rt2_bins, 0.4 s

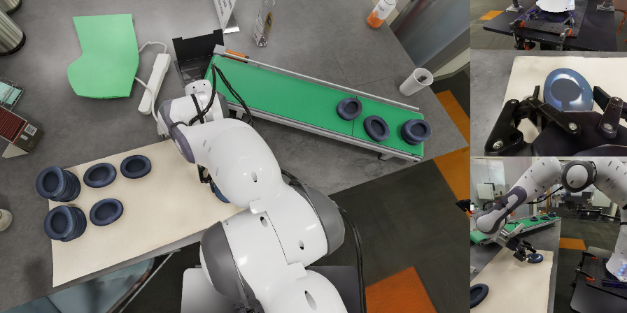R 447 155 22, -79 -28 -54, -33 94 -1, 88. Camera 291 202 818, 32 -9 -94, -1 -100 9

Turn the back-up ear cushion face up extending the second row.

0 124 126 127 127 129 128 0
